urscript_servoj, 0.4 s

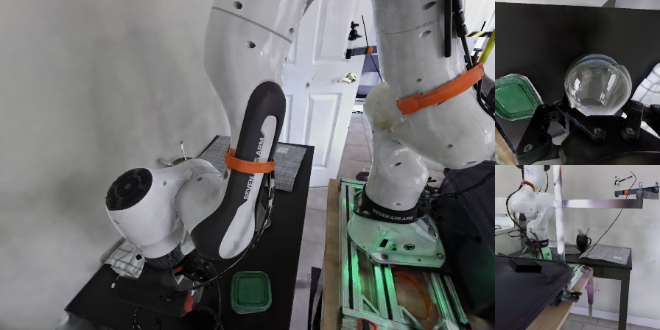R joints 31 24 3 -132 -21 149 139, 421 261 32, 1 -18 -98, 100 5 0, 87. Camera 177 513 572, 27 -78 -56, -95 -31 -3
servoj([0.5398, 0.4148, 0.0481, -2.2981, -0.3707, 2.5964, 2.4314])
rq_move(1)

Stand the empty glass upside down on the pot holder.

servoj([0.5398, 0.4162, 0.0479, -2.2981, -0.3709, 2.5997, 2.4317])
rq_move(117)
